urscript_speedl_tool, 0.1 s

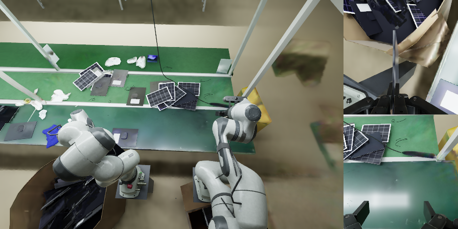R 336 856 464, 3 88 47, 100 0 -6, 88. L -549 1113 311, 8 91 -40, -23 40 88, 5. Camera 1265, -1 88 48, 100 1 0

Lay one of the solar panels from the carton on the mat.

speedl(in_tool([0.000, 0.000, 0.000, 0.00, 0.00, 0.00]), a=5) # right
rq_move(0) # right
speedl(in_tool([-0.128, 0.035, -0.039, 0.21, 0.11, 0.14]), a=5) # left
rq_move(255) # left
